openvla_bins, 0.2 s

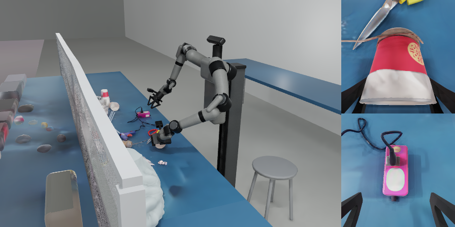R -159 -62 2384, -66 75 1, -35 -32 88, 83. L -67 181 1865, -16 43 89, 97 -10 22, 69. Camera 843, 0 -94 -34

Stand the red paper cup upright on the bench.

128 128 128 128 128 128 234 127 119 127 101 130 121 192
